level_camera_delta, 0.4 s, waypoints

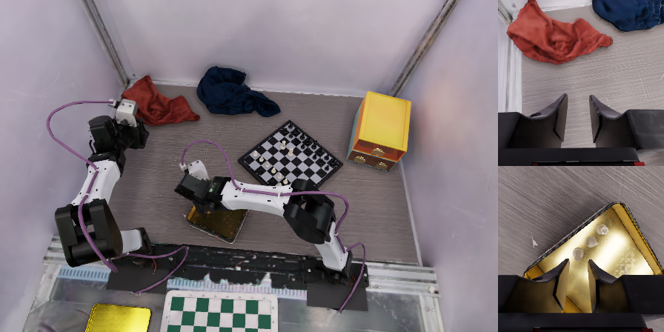R -129 929 386, -25 84 49, 88 -1 48, 28. L -348 826 598, 20 41 89, 97 0 -23, 32. Camera 991, 1 87 49, 100 -1 0

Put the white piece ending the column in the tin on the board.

R498522500500500501499 L500500500500500500499
